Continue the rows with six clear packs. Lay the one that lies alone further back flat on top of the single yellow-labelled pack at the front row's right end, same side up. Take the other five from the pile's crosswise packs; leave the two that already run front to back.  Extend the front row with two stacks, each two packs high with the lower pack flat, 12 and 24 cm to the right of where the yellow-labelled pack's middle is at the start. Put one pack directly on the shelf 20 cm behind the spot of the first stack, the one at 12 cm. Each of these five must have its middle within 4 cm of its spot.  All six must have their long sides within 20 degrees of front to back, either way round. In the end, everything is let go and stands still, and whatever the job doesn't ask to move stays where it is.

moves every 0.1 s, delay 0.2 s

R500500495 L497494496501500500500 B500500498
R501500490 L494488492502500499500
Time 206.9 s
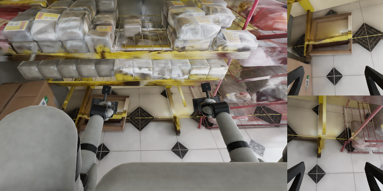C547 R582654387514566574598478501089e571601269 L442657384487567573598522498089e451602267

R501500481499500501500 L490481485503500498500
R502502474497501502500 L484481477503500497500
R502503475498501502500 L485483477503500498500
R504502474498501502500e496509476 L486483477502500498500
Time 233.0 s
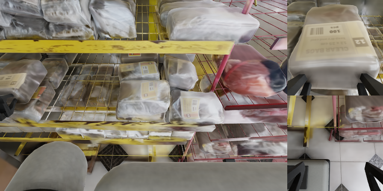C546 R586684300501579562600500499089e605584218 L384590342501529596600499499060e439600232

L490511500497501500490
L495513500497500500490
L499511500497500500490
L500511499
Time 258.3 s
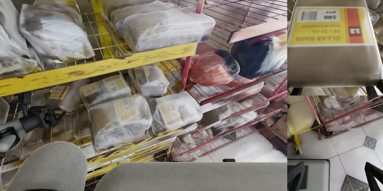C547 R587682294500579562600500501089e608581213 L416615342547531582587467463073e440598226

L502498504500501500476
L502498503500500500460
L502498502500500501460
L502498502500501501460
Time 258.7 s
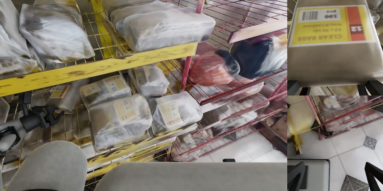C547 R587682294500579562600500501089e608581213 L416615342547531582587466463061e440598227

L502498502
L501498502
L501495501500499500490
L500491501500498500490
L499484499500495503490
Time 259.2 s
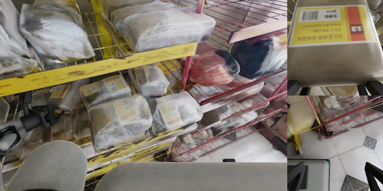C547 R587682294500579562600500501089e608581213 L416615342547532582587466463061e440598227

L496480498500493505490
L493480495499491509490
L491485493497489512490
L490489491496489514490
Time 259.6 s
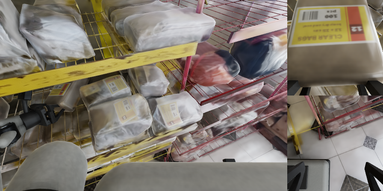C547 R587682294500579562600500501089e608581213 L416611342538538584592472471061e441599225

L490491492497491512490
L491493494498493509490
L492493495498493508490
L492492494498493509490
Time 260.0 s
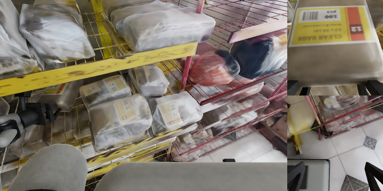C547 R587682294500579562600500501089e608581213 L413609339521548585598486484061e443599223

L492491495498493510490
L493493496499496507490
L494494497500497505490
L493494496500496505490
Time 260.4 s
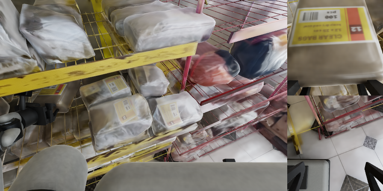C547 R587682294500579562600500501089e608581213 L412608337510553584600495492061e443599222

L495493498500497504490e496496496
L496494499501498503490e496496497
L497495500
L498494501
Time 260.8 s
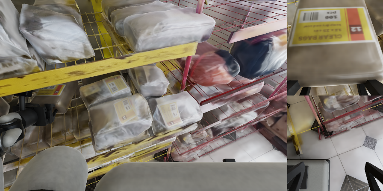C547 R587682294500579562600500501089e608581213 L410608336504554584600499496061e443599221

L498493501
L498493501
L499495501
L500497501
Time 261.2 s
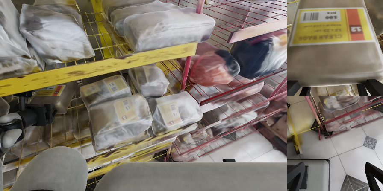C547 R587682294500579562600500501089e608581213 L410607336503554584600500496061e443598221

L500498501
L500498500
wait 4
L495500497500498499490
L490500494500496499490
L479503487501490500490
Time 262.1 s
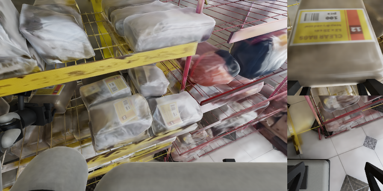C547 R587682294500579562600500501089e608581213 L409606336503553585600500496061e444599220

L470507480501485499490
L465510476501483499490
L465510478501483499490
L475508485500488499490
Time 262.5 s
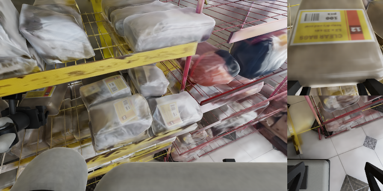C547 R587682294500579562600500501089e608581213 L400607331490551585599500511061e447600220

L478509487499489499490
L480509489499489500490
L482508491499490500490
L489512494498494499490e501500500
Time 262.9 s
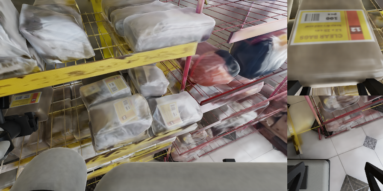C547 R587682294500579562600500501089e608581213 L391610326477551583596500527061e451602219

L493513497498496499490e498499500
L496512498498498499490
L500510499
L500509500498500499490
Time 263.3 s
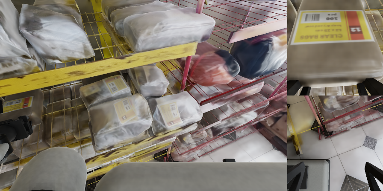C547 R587682294500579562600500501089e608581213 L387614323471552580594500534061e452603220

L500510500
L500508500
L499506499
L499507499
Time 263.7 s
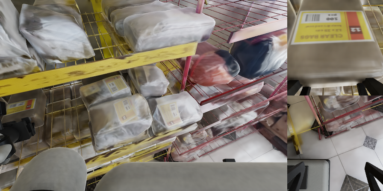C547 R587682294500579562600500501089e608581213 L388616323472554580594499533061e452603220

L499506497498499500514
L500505496498499499510
L501504497498500499521
L500505497498500499513
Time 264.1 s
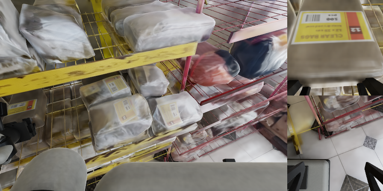C547 R587682294500579562600500501089e608581213 L388616323472553580594500533069e452603219

L500506497498499499508
L500507496
L501507497
L501506497
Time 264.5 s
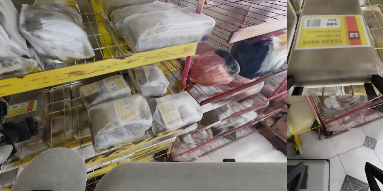C547 R587682294500579562600500501089e608581213 L388616323472553580594500533080e452603219

L500504498
L499503498
L499501499
hold
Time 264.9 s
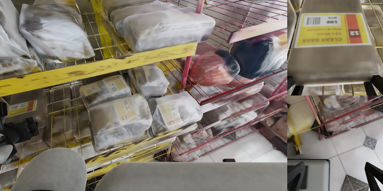C547 R587682294500579562600500501089e608581213 L388617323472554579594500534080e452602219

L501497496501502500500
L502493493501504500500
L507485488503509501500
L512477487504513501500
L521477492505516501500
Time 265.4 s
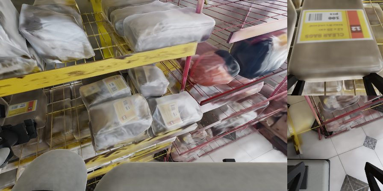C547 R587682294500579562600500501089e608581213 L388615320475553581596499529080e452601216

L529481499506517501500
L536485508506517500500
L536488512506516500500e507501497
L530491513505513499500e507504502
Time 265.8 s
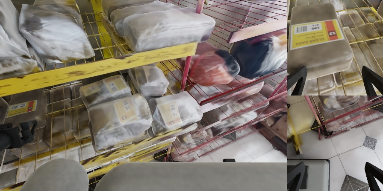C547 R587682294500579562600500501089e608581213 L397608318493547588600499509080e453599210

L529492513506511499507
L531491515506512500507
L532491514505512500500
L526494510504510500500
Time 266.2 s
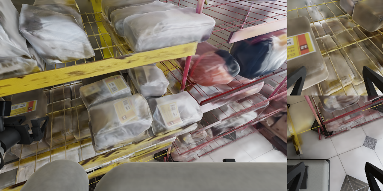C547 R587682294500579562600500501089e608581213 L409604324508540591600499492086e455599209

L522496509504509499500e504503503
L520495508503508500500e504504505
L515494507503506500500
L513493506503505500500
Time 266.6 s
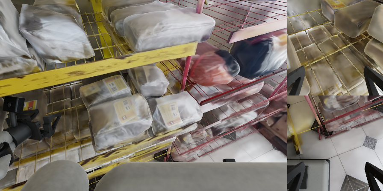C547 R587682294500579562600500501089e608581213 L417604327518537591598499480086e455599209

L511495505502504500500
L510495505502504500500
L511495505502504500500
L510495505502504500500e504503505
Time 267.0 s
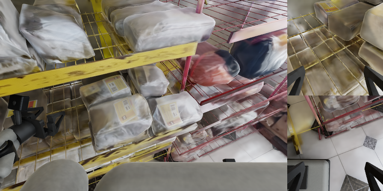C547 R587682294500579562600500501089e608581213 L420603328522535591597500477086e456600210

L511495505503504500500e504504506
L508495504503503500500
L504496502
L503497501
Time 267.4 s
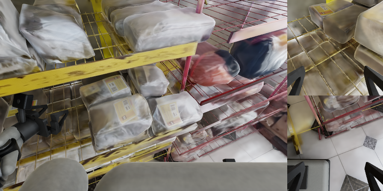C547 R587682294500579562600500501089e608581213 L423602330525533591596500473086e456601211

L502497501
L502497501
L502497501
L502497501
L501498501
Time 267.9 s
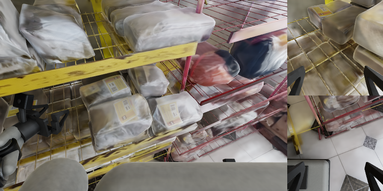C547 R587682294500579562600500501089e608581213 L423602330526533591596501472086e456601211

L501498501
hold
hold
hold
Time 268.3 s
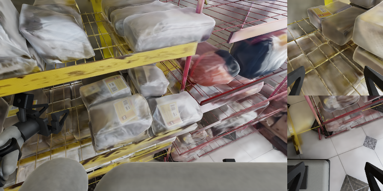C547 R587682294500579562600500501089e608581213 L423601330526533591596501472086e457601211

B499499505
B498497511
B497495516
B495494518
B495493519
B495493519
B495493519
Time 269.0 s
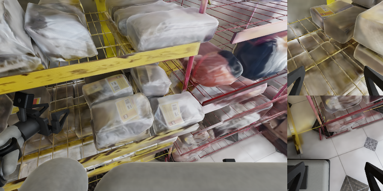C547 R587682295499579562600500502089e608581214 L423601329526533591596501473086e457601210

B495493518
B494493518
B494492518
B494492518
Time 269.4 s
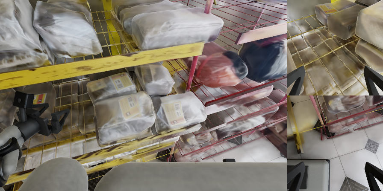C546 R582686299500579562600500501089e603585218 L418605334526533591596501472086e452605215

B495492519
B495493519
B495493519
B495493519
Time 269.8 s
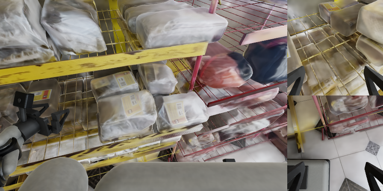C547 R584683294499579562600500502089e605582213 L420602328525533591596501473086e454602209

B495493519
B494493519
B494492518
B494492518
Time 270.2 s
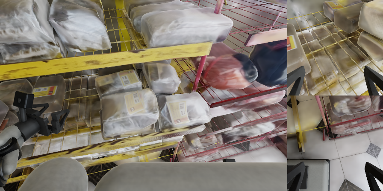C547 R585683295500579562600500501089e607582213 L422602329526533591596501473086e455602210

B495492518
B495493518
B495493519
B495493519
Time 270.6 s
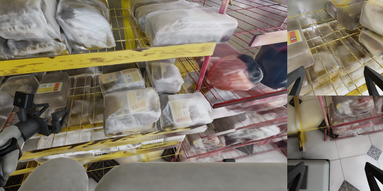C546 R583682296500579562600500501089e604581215 L419601331526533591596501472086e453601212

B494493519
B494493519
B494493519
B494493518
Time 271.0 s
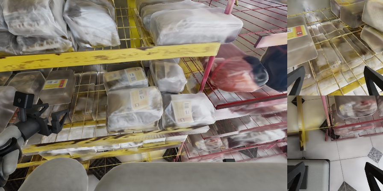C546 R588686296499579562600500502089e609585215 L424605330526533591596501473086e458605211

B495492518
B495492518
B495492518
B494493519
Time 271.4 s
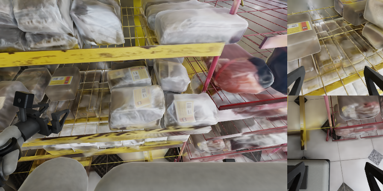C547 R587685295499579562600500501089e608584213 L423604329526533591596501473086e457604210

B494493519
B494493519
B495493519
B495493519
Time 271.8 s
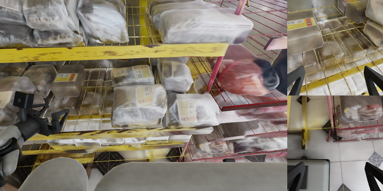C546 R587681295499579562600500502089e608580214 L423600328525533591596501473086e457600210

B495493518
B494493518
B494493518
B494493519
